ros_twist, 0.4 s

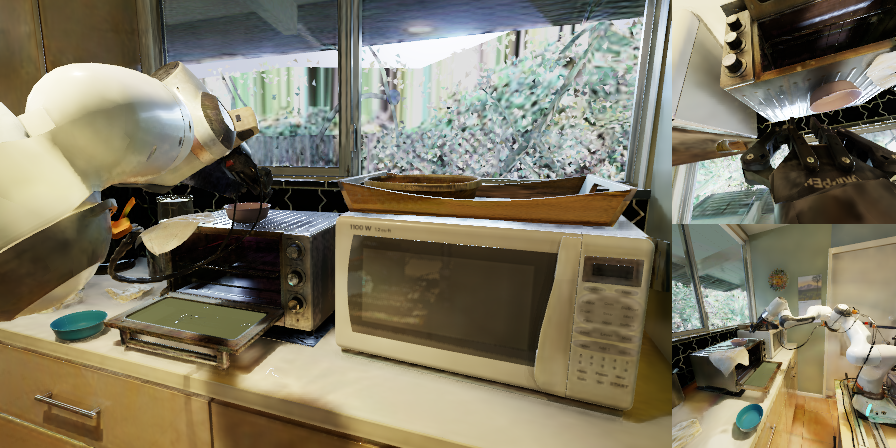R 770 -4 340, 76 5 -64, 7 98 16, 33. Camera 27 -604 434, 86 47 -18, 48 -88 -1

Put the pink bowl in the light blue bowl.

twist: {linear: {x: 0.004, y: 0.047, z: -0.014}, angular: {x: 0.06, y: -0.03, z: -0.02}}
gripper: {position: 0.033}
